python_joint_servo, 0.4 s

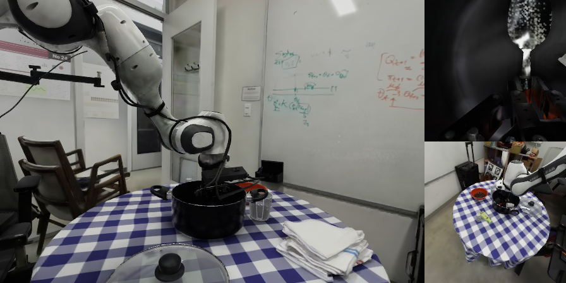R joints -4 51 8 -89 -9 143 -72, 708 41 23, 4 0 -100, -98 17 -4, 14. Camera 360 -541 338, 50 86 -10, 87 -50 3
arm.servo_j([-0.062, 0.897, 0.135, -1.550, -0.149, 2.489, -1.249])
arm.gripper.move(0.014)

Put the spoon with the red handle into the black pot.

arm.servo_j([-0.051, 0.887, 0.121, -1.566, -0.166, 2.509, -1.221])
arm.gripper.move(0.000)
